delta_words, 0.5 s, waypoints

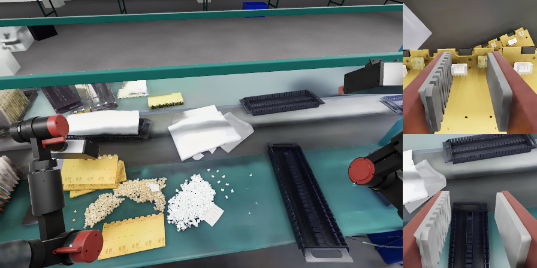R 386 271 436, -1 66 75, 100 1 1, 29. L -426 570 454, -3 89 45, 100 2 2, 22. Base. Head 0 45. Camera 685, 0 70 71, 100 0 0

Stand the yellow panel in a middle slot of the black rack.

R right 0 tipaway 0 close 1 L right 21 up 29 near 9 tipaway 6 cw 3 close 22 B499500501 E500500
